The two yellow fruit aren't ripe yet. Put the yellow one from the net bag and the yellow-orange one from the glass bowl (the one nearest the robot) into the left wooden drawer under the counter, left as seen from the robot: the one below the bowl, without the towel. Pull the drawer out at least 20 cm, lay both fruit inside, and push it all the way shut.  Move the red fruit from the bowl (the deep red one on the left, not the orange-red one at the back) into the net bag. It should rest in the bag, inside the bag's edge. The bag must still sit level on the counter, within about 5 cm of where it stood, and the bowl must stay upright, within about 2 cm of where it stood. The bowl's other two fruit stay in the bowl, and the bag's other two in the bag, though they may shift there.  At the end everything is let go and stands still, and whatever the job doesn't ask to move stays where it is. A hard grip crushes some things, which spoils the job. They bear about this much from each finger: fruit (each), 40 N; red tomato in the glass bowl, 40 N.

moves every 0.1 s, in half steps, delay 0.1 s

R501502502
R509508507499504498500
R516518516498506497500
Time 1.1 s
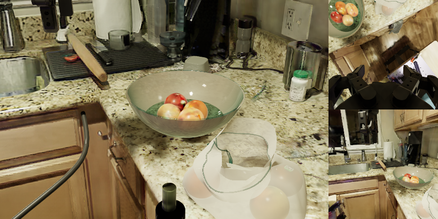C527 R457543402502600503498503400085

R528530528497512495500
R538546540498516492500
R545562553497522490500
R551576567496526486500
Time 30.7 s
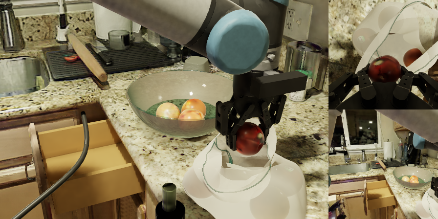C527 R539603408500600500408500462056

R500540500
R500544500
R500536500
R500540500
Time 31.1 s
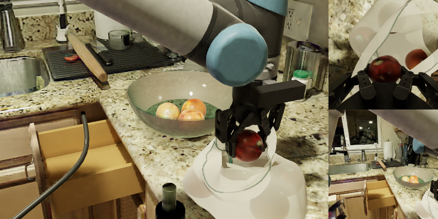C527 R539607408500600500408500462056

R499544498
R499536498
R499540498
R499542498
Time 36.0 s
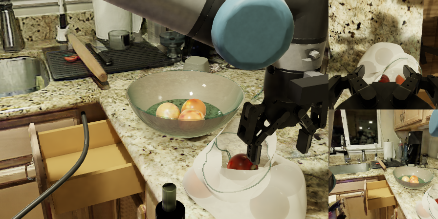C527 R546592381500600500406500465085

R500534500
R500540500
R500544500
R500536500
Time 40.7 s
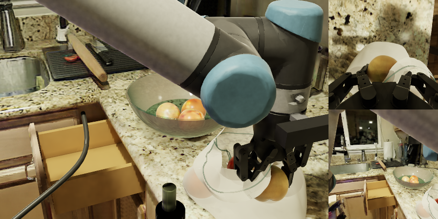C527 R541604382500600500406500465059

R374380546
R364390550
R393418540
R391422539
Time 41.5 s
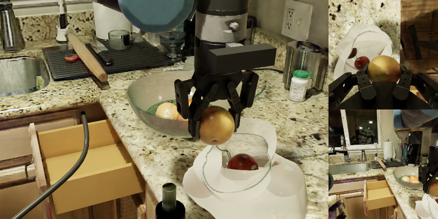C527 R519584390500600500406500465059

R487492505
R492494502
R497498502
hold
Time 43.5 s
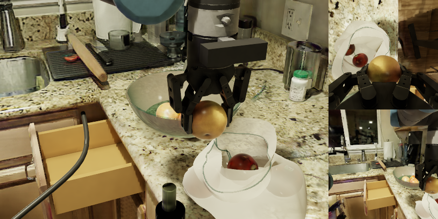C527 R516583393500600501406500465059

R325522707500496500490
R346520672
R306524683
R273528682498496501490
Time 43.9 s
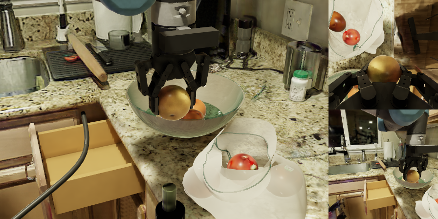C527 R498585416500600500407500464059

R310522642
R278526640
R265528624500496500490
R311522593
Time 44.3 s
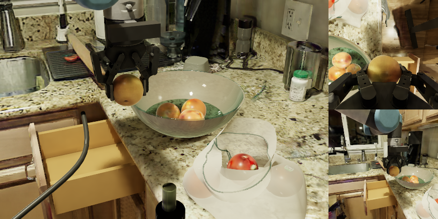C527 R473588435500600500407500463059

R304524581
R322522560
R350518544
R392514529
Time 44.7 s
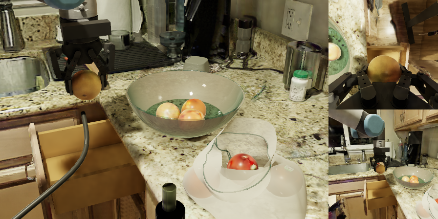C527 R451590445500600500408501462059

R432510514
R462506506
R478504502
R487504498
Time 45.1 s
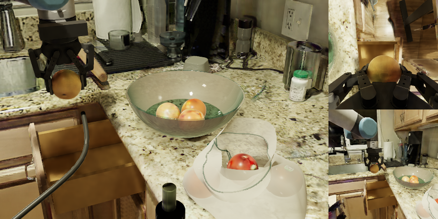C527 R444591447500600500408501461059

R490504499
R494504497
R496502498
hold
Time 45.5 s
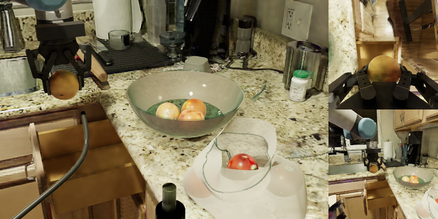C527 R442592447500600500408500461059

hold
R503510505
R511542519
R520588534
R527640549
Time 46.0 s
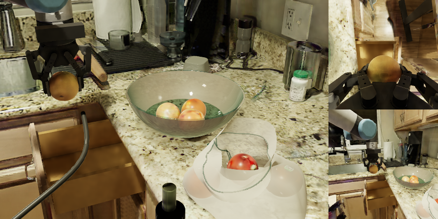C527 R443593448500600500408500461059

R526688556
R521722555
R511738547
R499732533
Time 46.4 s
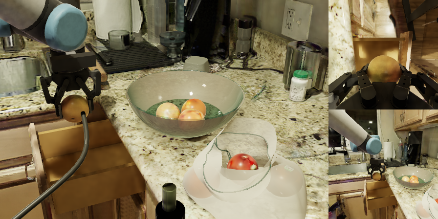C527 R446613454500600501408500461059

R491706519
R487660510
R489608504
R492564502
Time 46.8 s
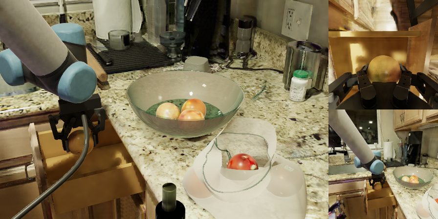C527 R445640458500600501408500462059

R496536500
R497518499
R500510500
R500506500
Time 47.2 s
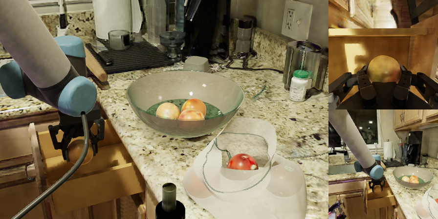C527 R445643458500600501408500461059

R500504500
hold
hold
hold
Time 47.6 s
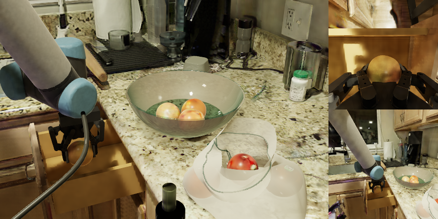C527 R444644458500600500408500461059

hold
R503510501
R503522501
R503524501
R503530501
R500536500
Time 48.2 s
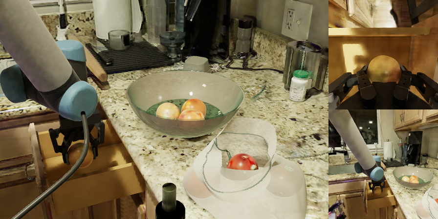C527 R445646458500600500408500461059

R500530500
R499536498
R499538498
R499534498
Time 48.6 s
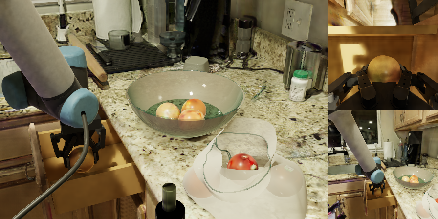C527 R445650458500600500408500461059

R499536498
R499540498
R499532498
R499530498
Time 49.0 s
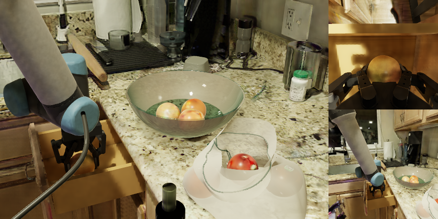C527 R445655458500600500408500461059

R499526498
R499522498
R499518498
R500514500500498500516
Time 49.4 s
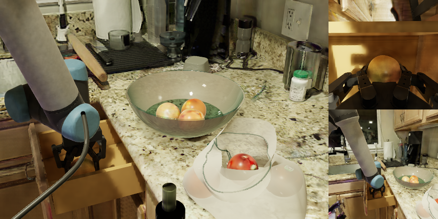C527 R445658458500600500408500461059

R500508500500498500516
R500504500500498500516
R500502500500498500516
R502500499500500500513
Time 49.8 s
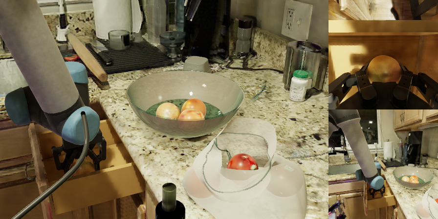C527 R445659458500600500408500461068

hold
hold
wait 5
R500460500
R500422500
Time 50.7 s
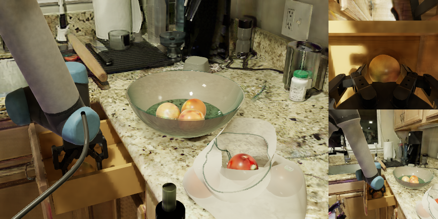C527 R445659458500600500408500461075

R497376499500500500510
R496342498498500501510
R496320498498500501510
R496356498498500501510
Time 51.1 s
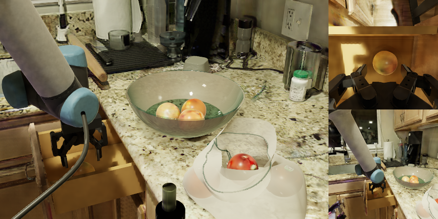C527 R445644458500600501408500461083

R496350498
R496344498
R496328498
R496314498
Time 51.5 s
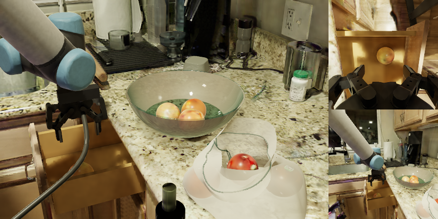C527 R445625458500600500408500461085

R496354498
R495350496
R495344496
R495330496
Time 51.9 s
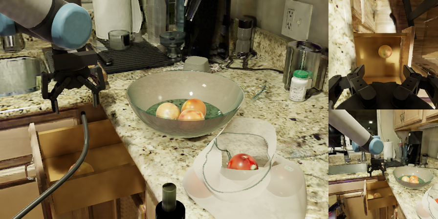C527 R445608458500600500408500461085

R496364498
R495402496
R495442496
R496470498
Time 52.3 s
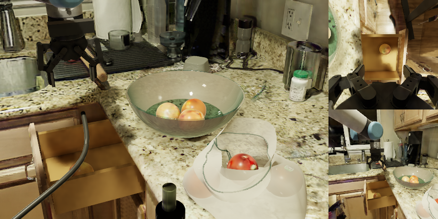C527 R445591458500600500408500461085

R496484498
R496492498
R496496498
hold
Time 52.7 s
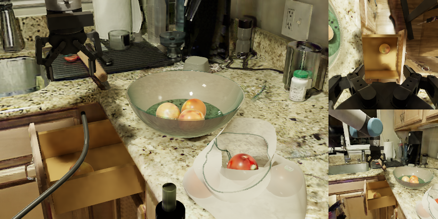C527 R445589458500600500408500461085

hold
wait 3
R503502501500498500500
R510502501500494500500
R519504505500488500500
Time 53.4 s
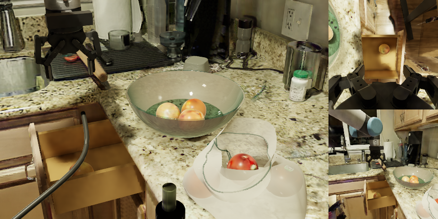C527 R445589458500600500408500461085

R532504507500480500500
R547504509500470500500
R560506511500462500500
R574506512500454500500
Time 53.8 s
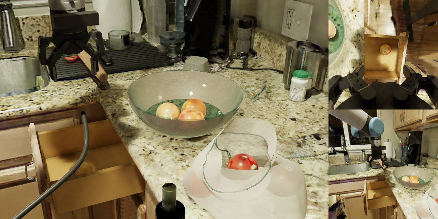C527 R448589458500600500412500452085

R584508513500448500500
R595510511502442499500
R604512511502436499500
R610514510502432499500
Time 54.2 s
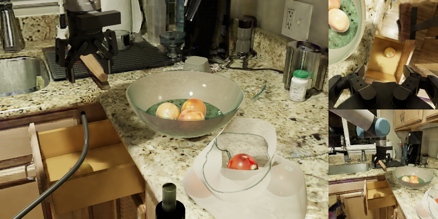C527 R458590459500600499425499434085

R616516508502430499500
R620516506502428499500
R622518502502428499500
R622520498502428499500
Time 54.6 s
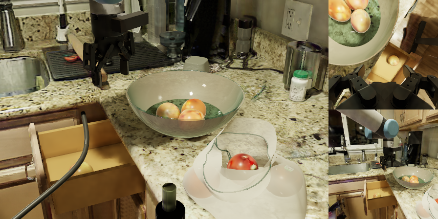C527 R471592460500600500448499415085

R621522496502428499500
R617522494502430499500
R612522492500434500500
R605522489500438500500
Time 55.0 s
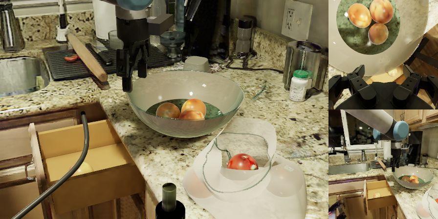C527 R483594459500600500472499404085

R598520489502444499500
R586520489502450499500
R575518489502458499500
R559514491502466499500
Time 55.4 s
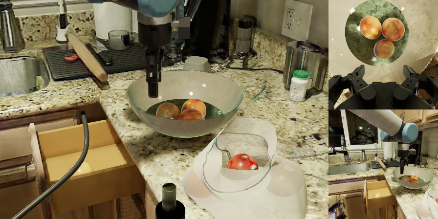C527 R496597458500600499498499400085

R545510494502476499500
R531506498502486499500
R521504500502492499500
R514502501
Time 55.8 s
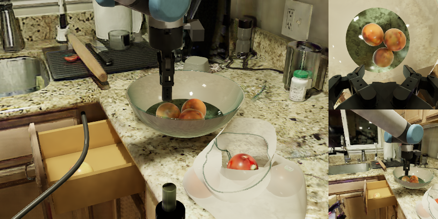C527 R500598457500600500508500400085

R510502501
R508502502
R506502503
R506500503
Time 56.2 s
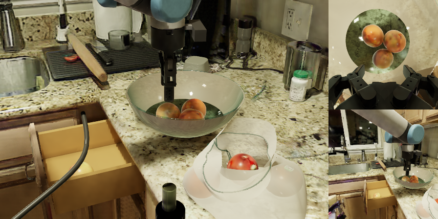C527 R501598457500600500509500400085

R504500502
hold
hold
hold
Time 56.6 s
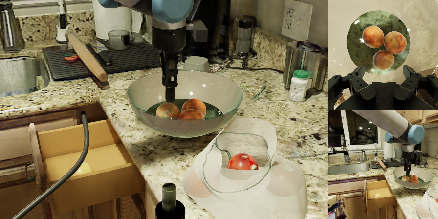C527 R501598457500600500509500400085

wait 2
R500512500498500501496
R500524500
R498526501
R498532501
R497540499
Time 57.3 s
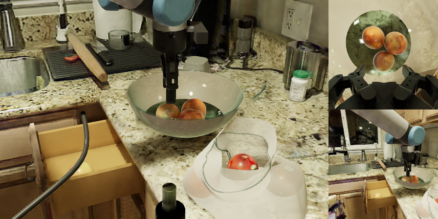C527 R502600457500600500509500400081

R496534500
R496540500
R496542500
R495538499
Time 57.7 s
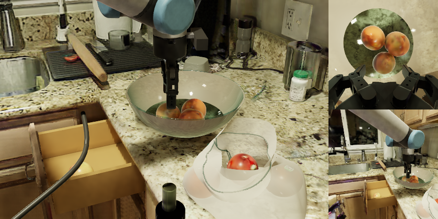C527 R502604458500600500509500400081

R495540499
R495544499
R495538499
R495542499
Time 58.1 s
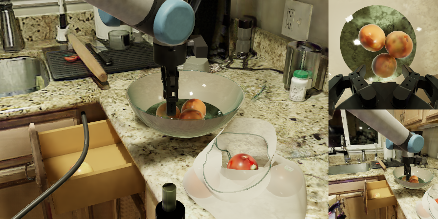C527 R502608458500600500509500400081

R495544499
R494538497
R494534497
R494532497
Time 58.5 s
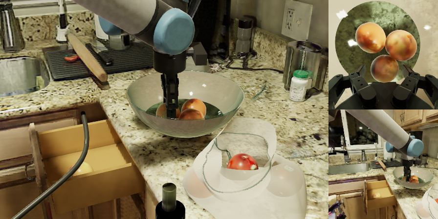C527 R502613458500600500509500400081

R496526498
R496524498
R496518498
R496514498
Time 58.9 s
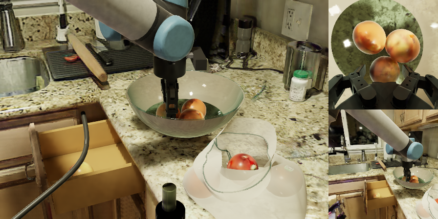C527 R502615458500600500509500400081

R494510497500500500460
R494508497500500500460
R494506497500500500460
R496502498
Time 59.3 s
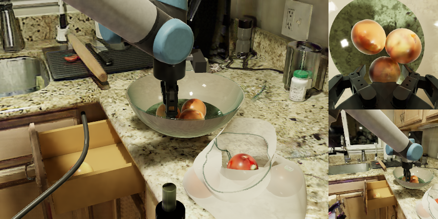C527 R502617458500600500509500400067

R497500499500500500464
R500498500500500500474
R500498500498500501476
R500498500498500501476
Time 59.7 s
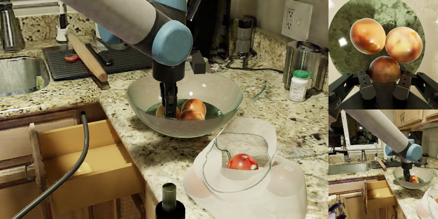C527 R501617458500600500509500400055

R500498500498500501477
hold
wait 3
R496462500
R493426500
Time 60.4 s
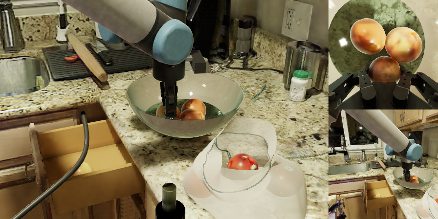C527 R501617458500600500509500400055

R477396500502508499490
R462376499502518499490
R442378499502532499490
R427386499502544499490
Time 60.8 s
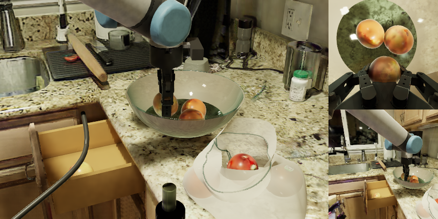C527 R498605457499600499504499400055

R411398499502554499490
R401408498502560499490
R391416497502562499490
R389420496502562499490
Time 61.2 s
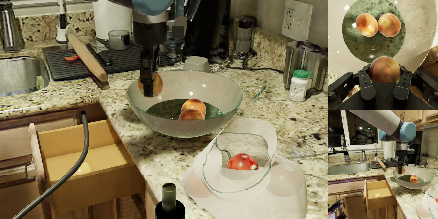C527 R488593457499600499482499402055

R386422495502562499490
R383424494502564499490
R383424494502564499490
R383424494502564499490
